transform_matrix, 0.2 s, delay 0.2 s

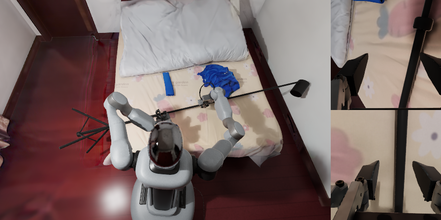R 644 -276 75, 19 25 -95, 91 32 26, 46. L 478 80 172, 78 9 -62, -54 -40 -74, 70. Camera -188 -10 1457, 48 3 -88, 9 -100 1
right matrix: -0.371 0.909 0.190 0.644 0.914 0.322 0.245 -0.276 0.162 0.264 -0.951 0.075; gripper: 0.046
left matrix: 0.318 -0.542 0.778 0.478 -0.912 -0.400 0.094 0.080 0.261 -0.739 -0.622 0.172; gripper: 0.070

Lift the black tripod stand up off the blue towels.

right matrix: -0.372 0.909 0.188 0.646 0.914 0.324 0.244 -0.275 0.161 0.263 -0.951 0.072; gripper: 0.036
left matrix: 0.319 -0.541 0.778 0.478 -0.912 -0.400 0.096 0.081 0.259 -0.740 -0.621 0.171; gripper: 0.069
